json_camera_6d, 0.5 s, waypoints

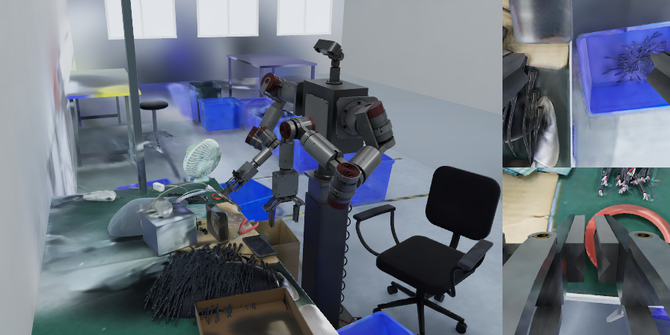R -136 131 2071, -72 69 -10, -42 -31 85, 7. L 115 202 1571, -1 93 36, 93 -13 36, 82. Camera 853, 0 -94 -34
{"right": {"position": [-0.136, 0.131, 2.071], "rotation": [-0.556, -0.654, -0.513, -0.422, -0.309, 0.852], "gripper": 0.007}, "left": {"position": [0.115, 0.202, 1.571], "rotation": [-0.379, -0.334, 0.863, 0.925, -0.127, 0.357], "gripper": 0.082}}

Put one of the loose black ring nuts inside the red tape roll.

{"right": {"position": [-0.135, 0.131, 2.072], "rotation": [-0.556, -0.654, -0.513, -0.422, -0.310, 0.852], "gripper": 0.017}, "left": {"position": [0.115, 0.202, 1.571], "rotation": [-0.378, -0.335, 0.863, 0.926, -0.127, 0.357], "gripper": 0.083}}
